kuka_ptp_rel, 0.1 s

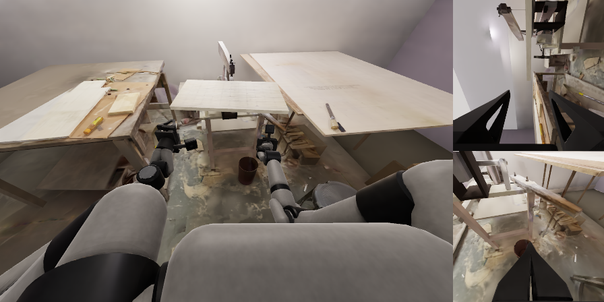R joints 2 -15 4 -83 -13 18 5, 682 -163 -176, 91 -13 -39, -14 -99 0, 0. L joints 20 60 2 -137 -45 24 2, 548 270 9, 100 -4 0, 0 0 -100, 69. Torso joints 484. Base. Camera 65 60 377, 69 -1 -72, -1 -100 0

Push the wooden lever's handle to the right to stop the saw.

L: GRIP(69.6)
SET_base({forward 4.1, left -2.2, turn_left -0.02})
